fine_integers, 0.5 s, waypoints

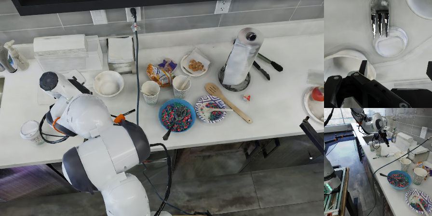R 586 293 135, 35 -2 -94, 6 100 -1, 88. Camera -56 -68 1268, 46 -1 -89, 0 -100 1
58621,29346,13487,772,27787,-217,8811

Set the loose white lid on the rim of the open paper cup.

62025,30129,9287,1159,29143,-209,8840
